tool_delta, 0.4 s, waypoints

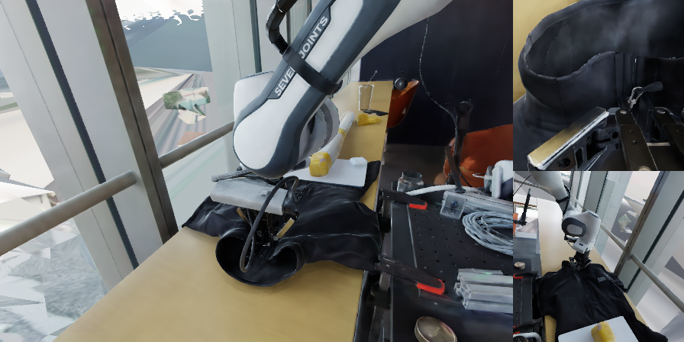R -5 376 436, -1 100 -3, -90 0 44, 14. Camera 408, -4 42 91, 100 9 0

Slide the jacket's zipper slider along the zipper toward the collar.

R513506504499496501486
